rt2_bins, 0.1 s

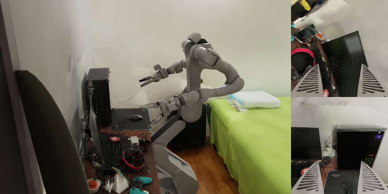R 353 -267 380, 92 -2 -39, -1 -100 3, 119. L 385 309 334, 94 9 -34, 35 -28 89, 119. Camera 549 1780 1007, -11 -93 -34, -99 11 0

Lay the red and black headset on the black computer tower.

0 128 128 128 128 128 128 2 133 140 115 147 130 126 2
